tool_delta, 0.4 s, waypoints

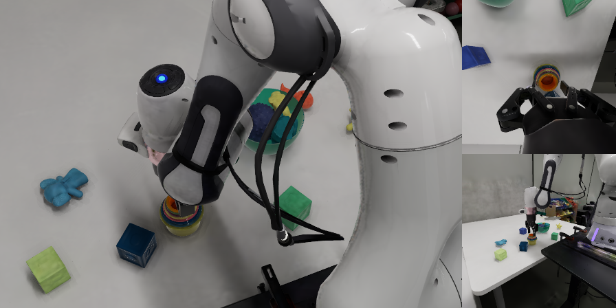R -99 1043 627, 1 100 1, 36 0 -93, 66. Camera 1135, 0 82 57, 100 0 0

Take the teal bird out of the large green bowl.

R613457419476515549513
